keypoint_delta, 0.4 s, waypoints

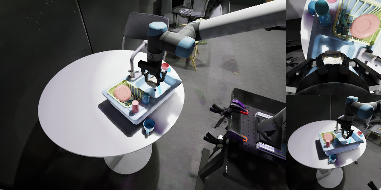R 52 528 574, -2 100 -1, -88 -1 48, 59. Camera 658, 0 74 67, 100 0 0

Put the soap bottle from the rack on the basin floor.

R498540498469500521538502481
